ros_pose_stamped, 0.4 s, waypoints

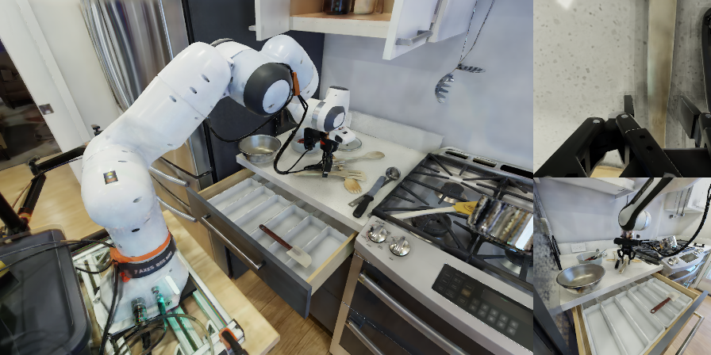R 712 37 24, -4 2 -100, 74 68 -1, 44. Camera -41 -505 637, 52 63 -58, 76 -64 -2
pose: {position: {x: 0.7117, y: 0.0368, z: 0.0242}, orientation: {x: -0.403, y: -0.915, z: -0.002, w: 0.022}}
gripper: {position: 0.0442}

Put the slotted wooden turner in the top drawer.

pose: {position: {x: 0.7161, y: 0.0372, z: 0.0117}, orientation: {x: -0.399, y: -0.917, z: 0.000, w: 0.005}}
gripper: {position: 0.0448}
